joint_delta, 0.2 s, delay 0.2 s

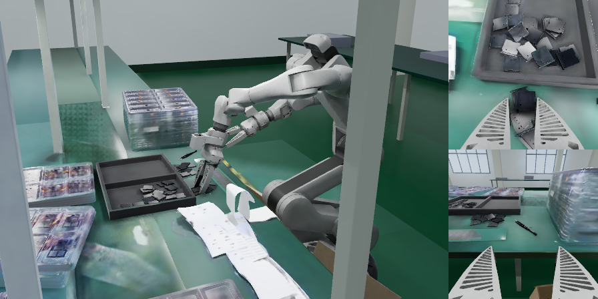R joints -129 3 9 -163 5 -18 5, 329 -270 55, 91 -2 -40, -2 -100 2, 119. L joints -57 40 121 -106 -159 13 60, 575 128 20, 36 4 -93, 9 -100 -1, 51. Camera 1070 1745 794, -33 -88 -34, -94 35 0

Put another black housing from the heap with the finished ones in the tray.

R500500500500500500500501 L473481529503491487475502
